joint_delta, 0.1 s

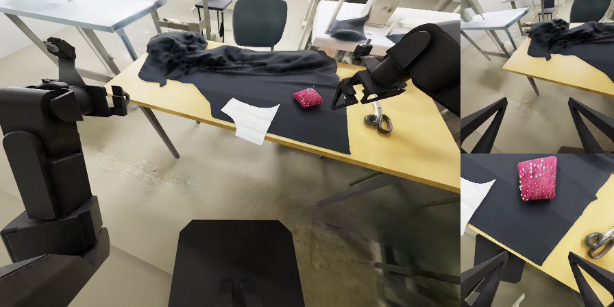R joints -56 58 54 -104 -70 -24 89, 558 -321 119, 20 6 -98, 26 -97 0, 100. L joints 12 -27 13 121 22 -2 -77, 546 361 154, 84 11 -53, 3 -99 -16, 99. Torso joints 140. Base. Camera 218 27 413, 50 0 -87, 0 -100 0

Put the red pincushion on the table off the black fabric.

R500500500500500500500499 B510498505
